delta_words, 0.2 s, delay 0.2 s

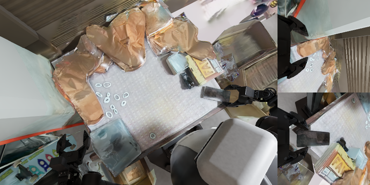R 532 996 82, -45 89 9, 21 1 98, 79. L -324 799 -112, -16 58 80, 98 1 18, 92. Camera 1021, -1 99 10, 100 1 0

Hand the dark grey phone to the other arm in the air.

R left 91 up 13 near 27 tipnear 1 ccw 17 close 14
